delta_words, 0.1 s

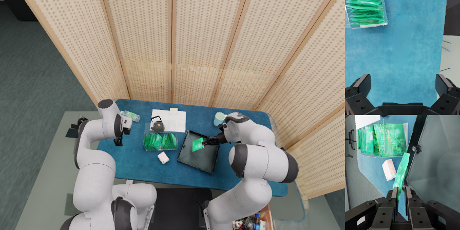R 241 1071 513, -81 59 -4, 59 81 3, 9. L -284 928 475, 2 100 -2, -8 -1 -100, 85. Camera 1233, 1 82 57, 100 -2 0

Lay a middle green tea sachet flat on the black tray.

R right 4 down 69 away 13 tipleft 1 close 9 L right 0
